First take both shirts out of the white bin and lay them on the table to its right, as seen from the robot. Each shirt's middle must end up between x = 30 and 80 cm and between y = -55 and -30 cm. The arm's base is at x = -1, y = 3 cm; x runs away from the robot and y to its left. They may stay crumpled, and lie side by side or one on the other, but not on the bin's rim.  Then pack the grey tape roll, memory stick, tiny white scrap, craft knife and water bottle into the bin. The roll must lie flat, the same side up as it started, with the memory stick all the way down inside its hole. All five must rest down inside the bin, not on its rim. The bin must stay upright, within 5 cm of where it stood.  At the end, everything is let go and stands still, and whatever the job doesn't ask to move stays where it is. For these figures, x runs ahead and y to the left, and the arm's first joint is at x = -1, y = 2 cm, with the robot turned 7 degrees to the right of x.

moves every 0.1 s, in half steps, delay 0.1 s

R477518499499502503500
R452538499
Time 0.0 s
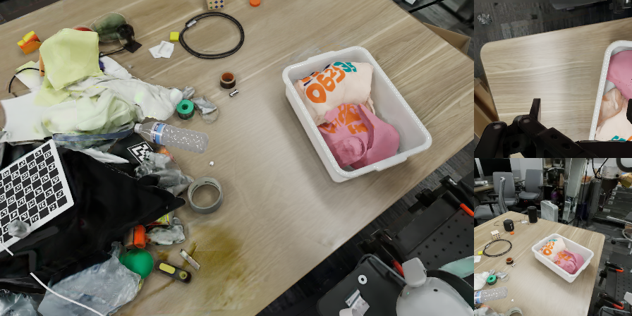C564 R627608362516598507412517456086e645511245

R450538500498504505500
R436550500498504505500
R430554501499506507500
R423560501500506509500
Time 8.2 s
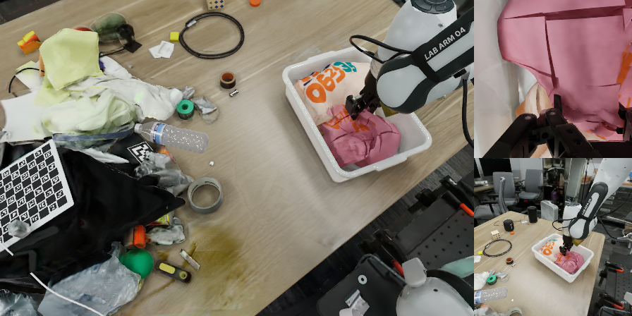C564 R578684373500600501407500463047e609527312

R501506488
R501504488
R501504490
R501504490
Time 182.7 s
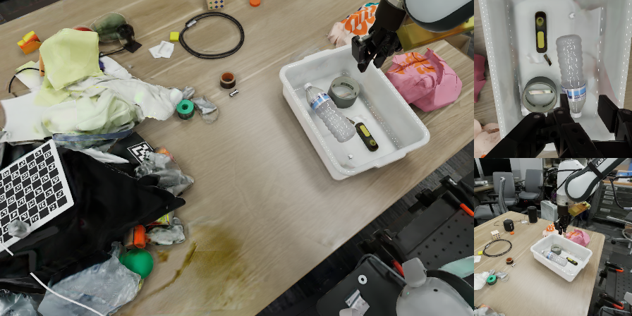C564 R566638373500600500407500463035e621512285

hold
hold
R501496497
R501496497
R501496497
R501496497
R501496497
R501496497
R501496497
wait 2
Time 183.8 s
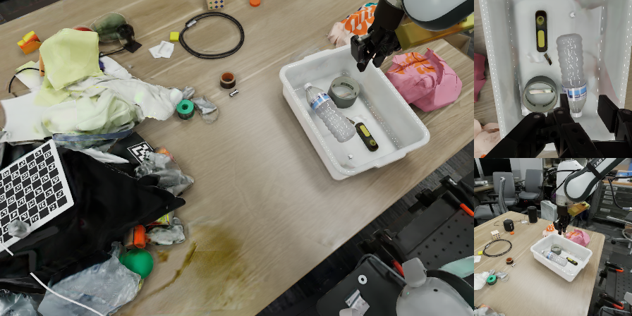C564 R566638373500600500407500463035e621512286

hold
hold
hold
hold
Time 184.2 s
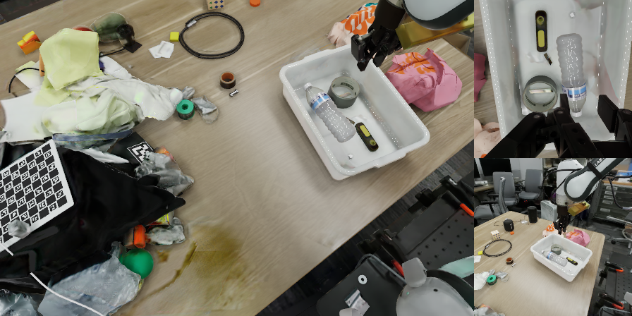C564 R566637373500600500407500463035e621512286

hold
hold
hold
hold
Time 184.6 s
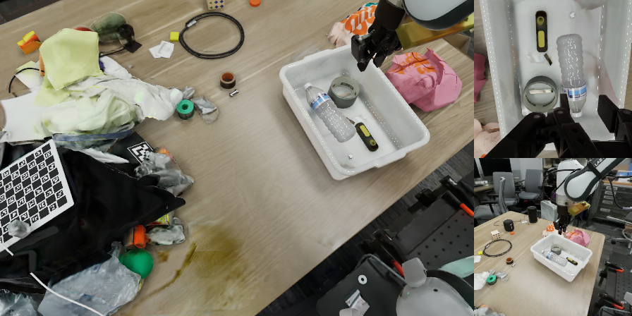C564 R567637373500600499407500463035e621512286

hold
hold
hold
hold
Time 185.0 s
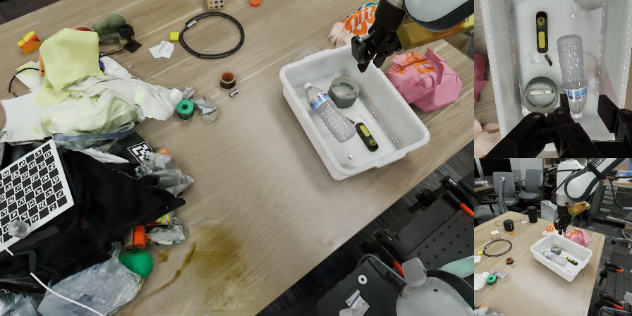C564 R567638373500600499407500463035e621512285

hold
hold
hold
hold
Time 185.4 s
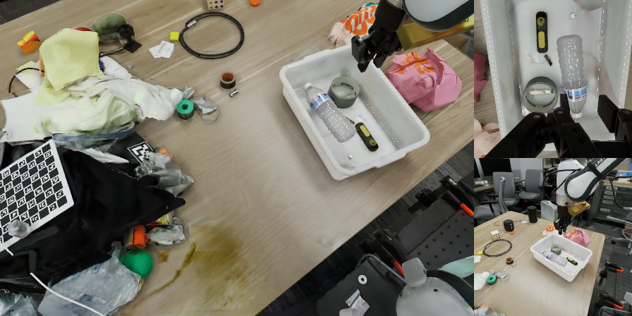C564 R567637373500600499407500463035e621512285

done
